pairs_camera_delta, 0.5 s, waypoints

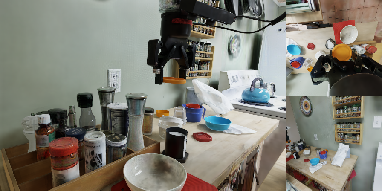R 72 -33 451, -6 98 21, -82 8 -57, 79. Camera 292, 3 -98 -19

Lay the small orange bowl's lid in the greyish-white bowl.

position x=-34 y=+45 z=-71 rotation rx=-1.3 ry=+0.0 rz=-1.7 grip=-40
